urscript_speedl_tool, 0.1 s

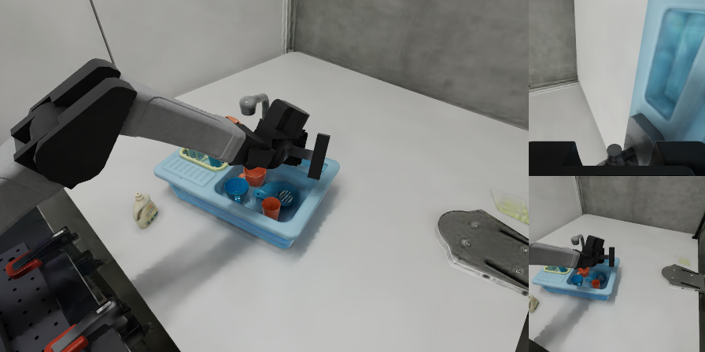R 14 419 593, 24 46 85, -18 88 -43, 22. Camera 568, 0 68 73, 100 0 0

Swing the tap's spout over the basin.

speedl(in_tool([0.008, -0.019, -0.003, 0.10, 0.03, -0.07]), a=5)
rq_move(181)
